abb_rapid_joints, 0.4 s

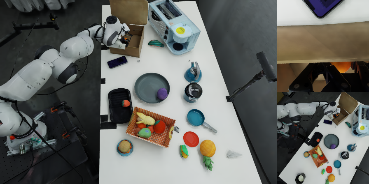R joints 11 73 20 -49 -18 137 -18, 796 323 45, 24 19 -95, -69 73 -3, 47. Camera 364 -575 1122, 26 39 -89, 84 -54 1
MoveAbsJ [10.9,73.2,20.1,-48.8,-17.8,137.0,-17.6], vmax, fine, tool0;
g_MoveTo 47.4;

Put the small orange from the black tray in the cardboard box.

MoveAbsJ [12.8,77.6,19.0,-42.1,-18.4,135.6,-17.7], vmax, fine, tool0;
g_MoveTo 7.6;
